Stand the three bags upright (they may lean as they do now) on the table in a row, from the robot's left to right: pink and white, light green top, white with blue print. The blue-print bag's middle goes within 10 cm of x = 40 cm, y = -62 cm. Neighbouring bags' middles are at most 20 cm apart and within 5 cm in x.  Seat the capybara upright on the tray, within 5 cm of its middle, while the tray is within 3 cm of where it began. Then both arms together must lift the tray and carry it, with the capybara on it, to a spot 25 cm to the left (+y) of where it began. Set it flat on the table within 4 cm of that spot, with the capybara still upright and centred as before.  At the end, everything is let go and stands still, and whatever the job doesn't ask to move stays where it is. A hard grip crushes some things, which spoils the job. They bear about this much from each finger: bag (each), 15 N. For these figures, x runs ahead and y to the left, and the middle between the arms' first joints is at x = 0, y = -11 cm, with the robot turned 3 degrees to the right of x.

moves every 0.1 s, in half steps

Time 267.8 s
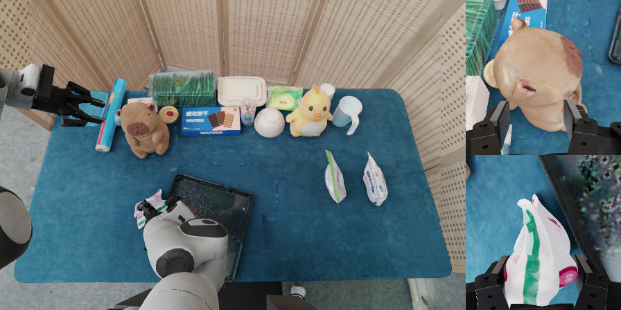C569 R437700279458580542556559443053e498573202 L400669348570571509512500401045e412574249

R498488501
R494450501
R488412503
R493428503
R501476502
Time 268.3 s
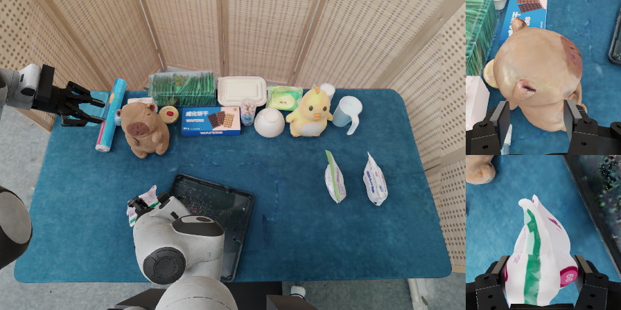C569 R436689280459581542557559442053e508564201 L400669348570571509512500401045e412574249

R500510500
R492498501
R492484506
R497488503
hold
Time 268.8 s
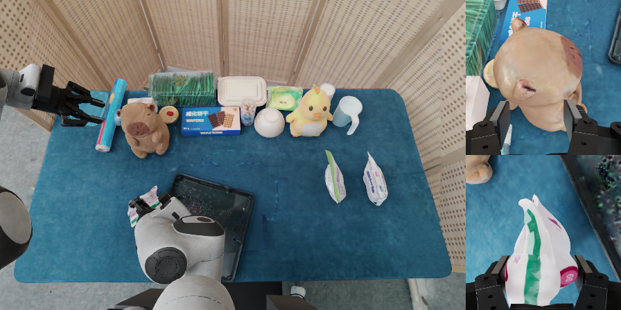C569 R436690280458581542557559443053e507565201 L400669348570571509512500401045e412574249

hold
hold
hold
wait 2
R527500508500512500500
R557500514500526500500
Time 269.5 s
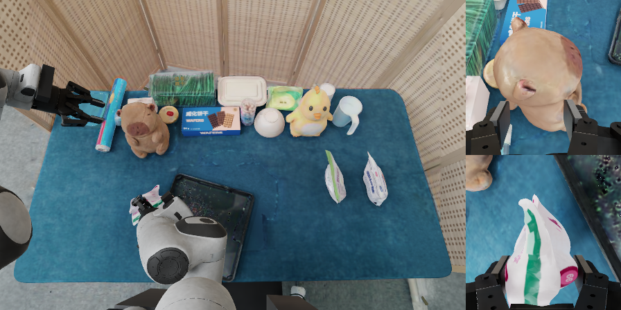C569 R440689281461581544552559439053e507565200 L400669348570571509512500401045e412574249

R571502512500532500500
R563500509500530500500
R562500516502532499500
R565498519502534499500
R564500515502532499500
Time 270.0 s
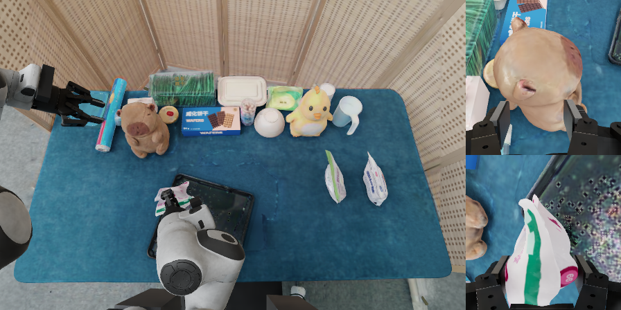C569 R458690285476581554532559426053e506564190 L400669348570571509512500401045e412574249

R563500514502532499500
R565498517502534499500
R564498515502534499500
R561498514500532500500
R563498518500532500500
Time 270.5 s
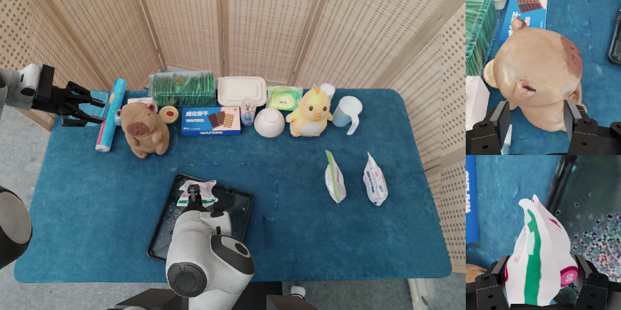C569 R475690289493581559507559420053e505566182 L400669348570571509512500401045e412574249

R565498517499532498500
R562498516501532497500
R561500514502532499500
R562502516502530499500
R565504517502528499500
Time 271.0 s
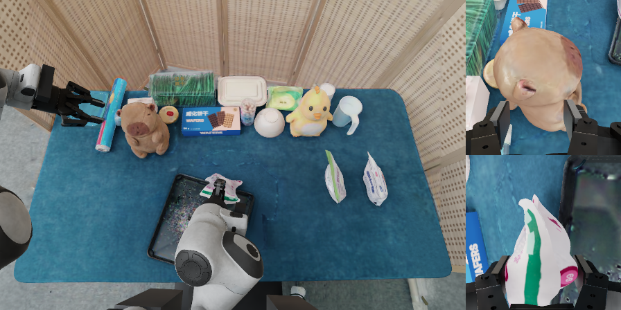C569 R493690293511581558484559421053e503567179 L400669348570571509512500401045e412574249

R563504518502528499500
R565504517501530497500
R563504518499530498500
R561504519500528500500
R562504521502528499500
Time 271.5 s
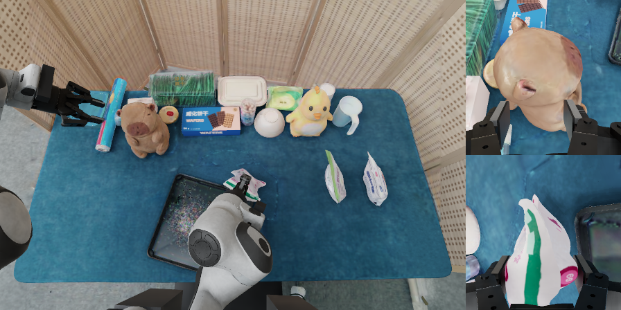C569 R510692297526581552463559428053e500569182 L400669348570571509512500401045e412574249

R563506518502530499500
R560506517501530497500
R560504517499528498500
R564504520500528500500
R559508520502528499500
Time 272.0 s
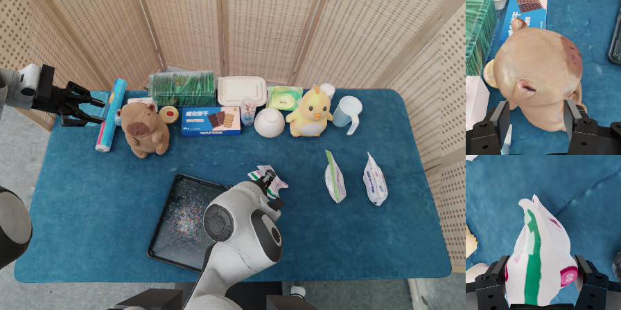C569 R528693300540581543445559441053e497572187 L400669348570571509512500401045e412574249

R553508516501526497500
R532506512501516497500
R522510510500508500500
R523514507
R524516509500504500500
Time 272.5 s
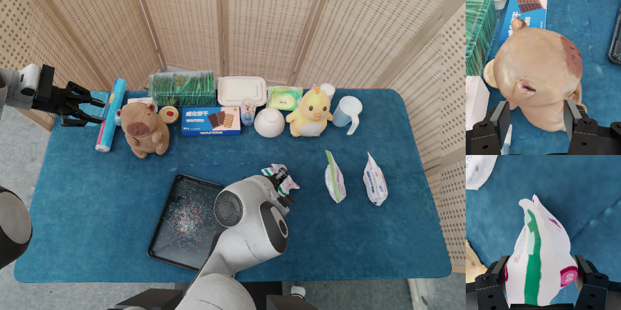C569 R537696302545581538439559448053e495574194 L400669348570571509512500401045e412574249

R517512510
R512508508
R507504506
R506506504
R506510504
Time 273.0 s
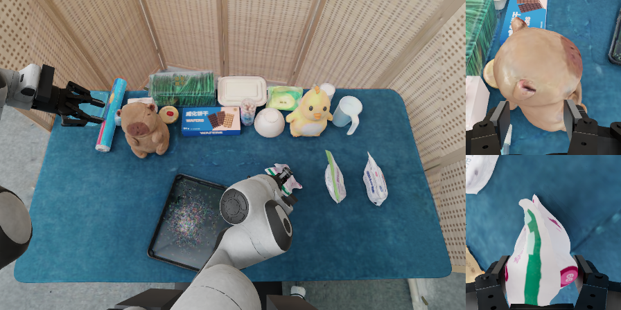C569 R539698303545581538438559448053e495575197 L400669348570571509512500401045e412574249

R511512506
R510508507
R502504505
R500504504
R502504504
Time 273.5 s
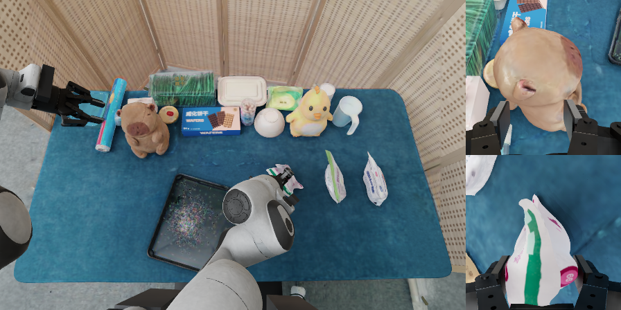C569 R540700303545581538438559448053e494576200 L400669348570571509512500401045e412574249

R503502503
hold
hold
hold
R501500502502502499533
R499500503502502499533
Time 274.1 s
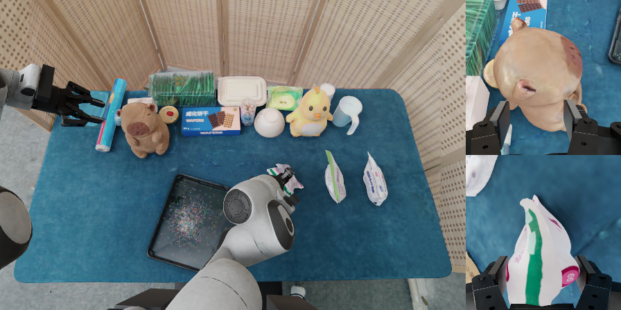C569 R541700304545581538438559448061e494576200 L400669348570571509512500401045e412574249

R498498501500500500529
R497498499500500500520
R495488493500500500511
R489478490
R474456476
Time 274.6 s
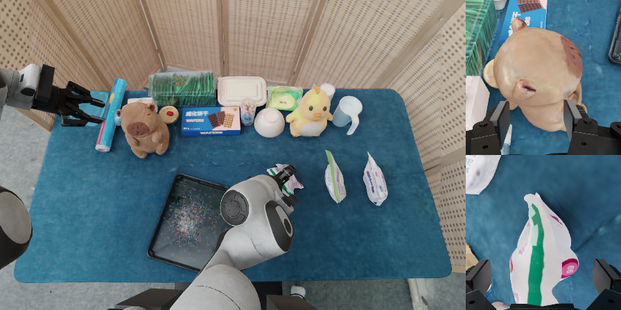C569 R539697303546580538438560448085e495575195 L400669348570571509512500401045e412574249

R465440470
R457426462
R456424460
R478454475
R496486491
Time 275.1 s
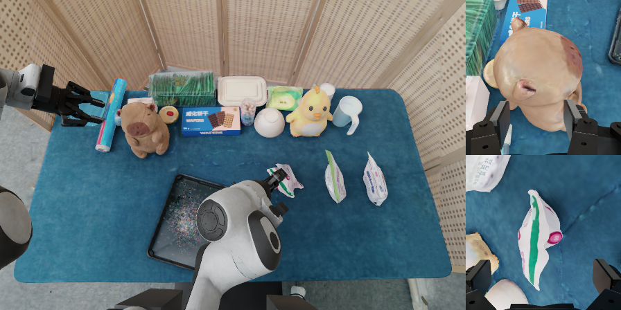C569 R529682295545581538438559448085e500570174 L400669348570571509512500401045e412574249

R512504503
R505500507
R496500500
R496500500
hold
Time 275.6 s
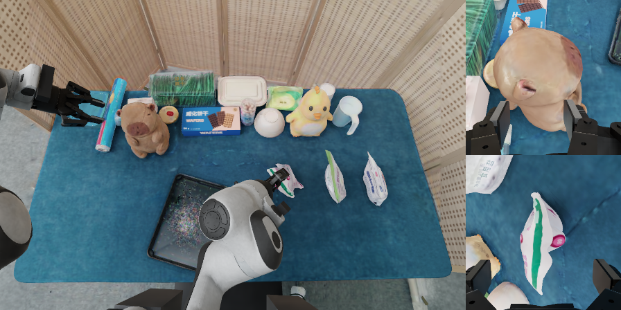C569 R530682295546580538438559448085e500570175 L400669348570571509512500401045e412574249

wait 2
R495498502e503498501
R479490507498498505500e511492500
R456476515499496512500e522482499
R437460521498492521500e536472497
R421450524498490525500e547466497
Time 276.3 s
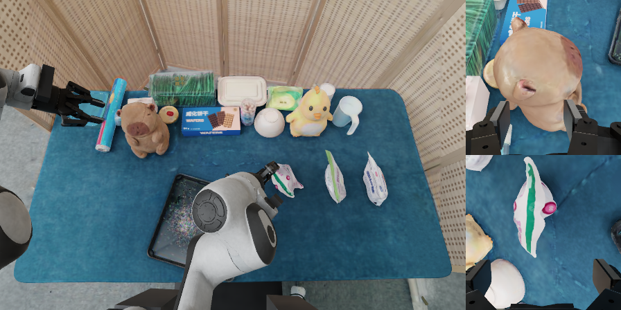C569 R520676299535585540434552446085e506566176 L400669348570571509512500401045e412574249

R411440526495488528500e555462502
R403428528492484532500e565458508
R401418529492482536500e573458516
R403414528490482542500e579458526
R407412528488480542500e582462536
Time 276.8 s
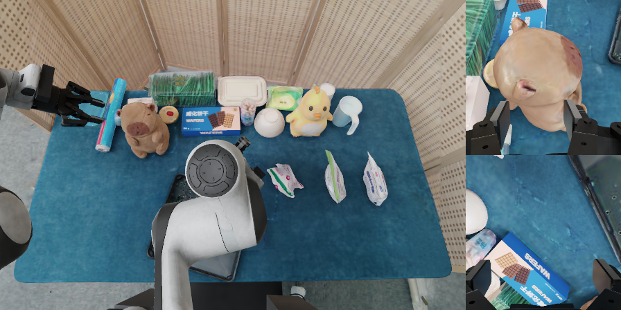C569 R494656308499593536430525433085e523556181 L400669348570571509512500401045e412574249

R416410533486478543500e581468549
R427416539487476545500e579476564
R438428543485476546500e573484575
R450442551485476544500e565494587
R462456558487476541500e553504595
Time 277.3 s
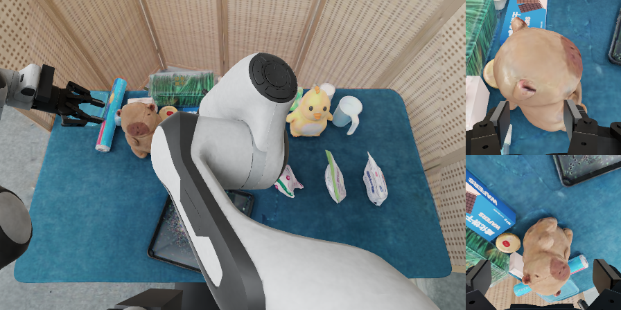C569 R477637320455587520443489418085e541552199 L400669348570571509512500401045e412574249

R467476565488476538500e540514600
R475498568491478535500e524524603
R480514572494478531500e509534603
R485532575498480525500e493542597
R483548569500480520500e475548592
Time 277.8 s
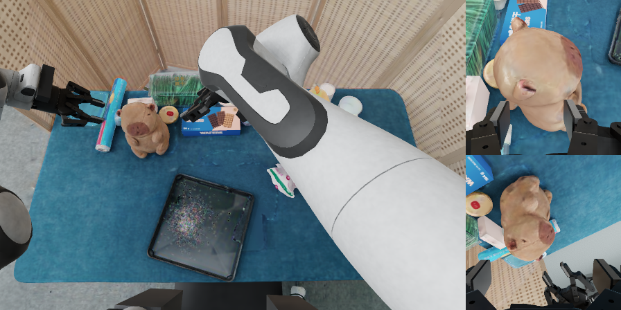C569 R472642338431572503466471411085e545560226 L400669348570571509512500401045e412574249

R479556566505480515500e463554584
R484558562508480512500e456556574
R483558556512480508500e449558562
R476556545515478504500e444558551
R471550537516478502500e441556539
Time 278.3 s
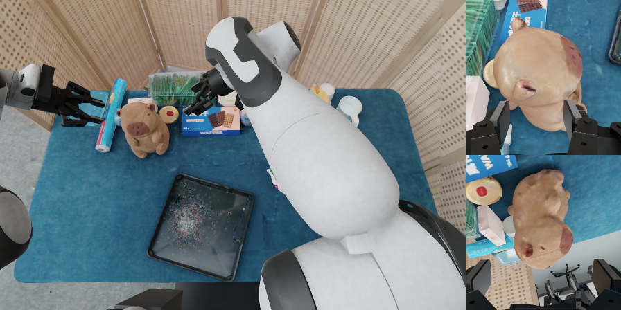C569 R467658351425566495487478403085e533575243 L400669348570571509512500401045e412574249

R468544532517476499500e442556532
R467536524519476498500e444552523
R465528515519478498500e447546515
R465520509516480497500e453538508
R466516506514482496500e460534504
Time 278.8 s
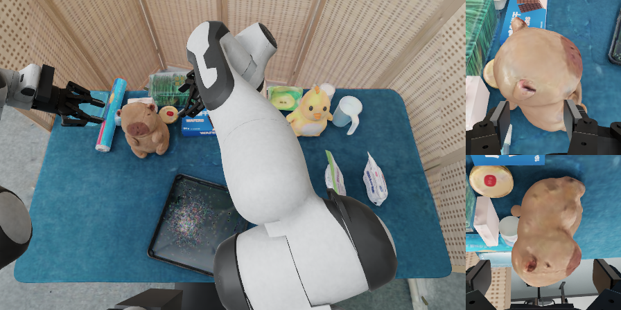C569 R458667355428569491507494400085e520587248 L400669348570571509512500401045e412574249

R471510504512484497500e469528503
R481506502510488498500e478520501
R489502500505494498500e488510499
R496498500e496502500
hold
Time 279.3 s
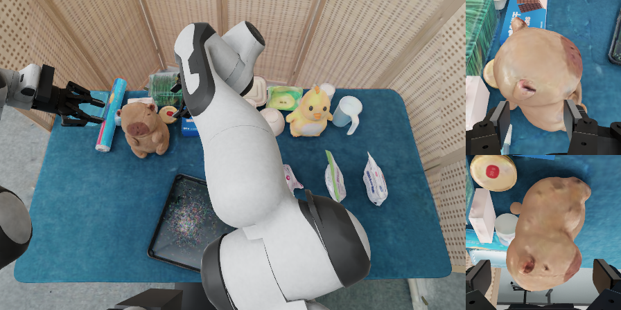C569 R454669356430571490515500401085e516591248 L400669348570571509512500401045e412574249

hold
hold
hold
R488522499500500500460 L503522501
R474546496500500500460 L506546499
R463564497500500500464 L509562500500498500500
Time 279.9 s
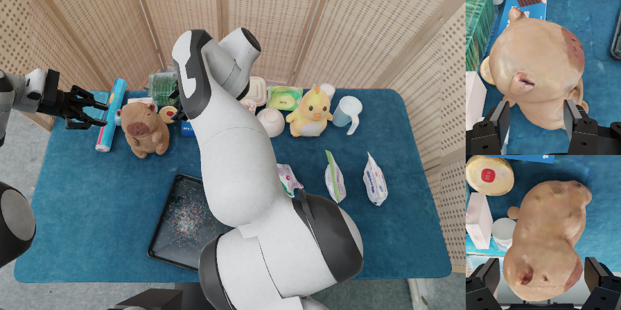C569 R451675355430571489515499401067e514593249 L401675348570571509513499401045e412576251

R464560498501500502474 L508558503
R470550500501500502483 L506550504
R471550500501500502493 L507550501
R462548499 L517548503502498499500
R455540498 L526540504
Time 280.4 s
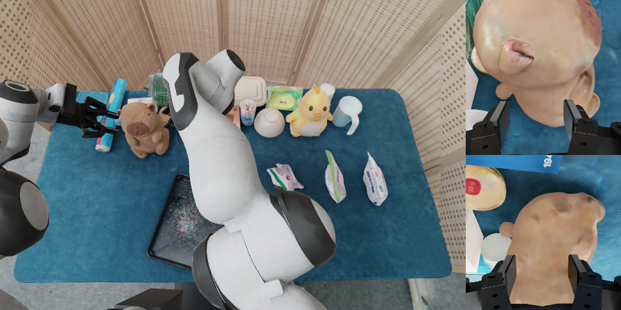C569 R442689353430571489515499401045e510602251 L404689348570571510514500401045e412580255

R462518499 L528518505
R473502499 L524504505
R483494501 L519496503
R481498497 L521496502
R481500497 L519498503
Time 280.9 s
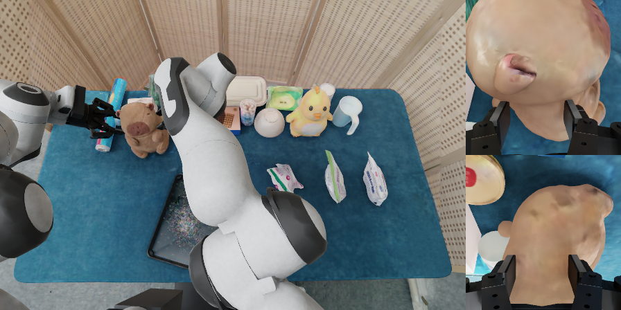C569 R437691353430571489515500401045e509604251 L408691349569571510514500401045e413580255

R483500497 L517496503
R484492494 L517490503
R484486494 L516484502
R484470494 L516468502
R486456493 L516456502
